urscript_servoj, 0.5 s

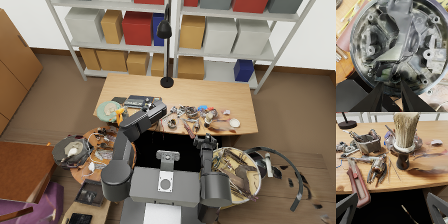R joints 5 4 -2 -105 -6 -1 32, 436 -230 78, 92 0 -39, -1 -100 -3, 99. L joints 63 -6 -73 50 70 86 -67, 566 150 81, 9 25 -96, 69 -71 -12, 25. Camera -190 -6 1283, 56 3 -83, 9 -100 2
servoj([0.0936, 0.0772, -0.0268, -1.8258, -0.1036, -0.0098, 0.5578]) # right
rq_move(3) # right
servoj([1.0961, -0.1065, -1.2811, 0.8765, 1.2155, 1.5016, -1.1701]) # left
rq_move(191) # left

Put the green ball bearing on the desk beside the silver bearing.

servoj([1.0964, -0.0950, -1.2723, 0.8690, 1.2159, 1.5023, -1.1700]) # left
rq_move(193) # left
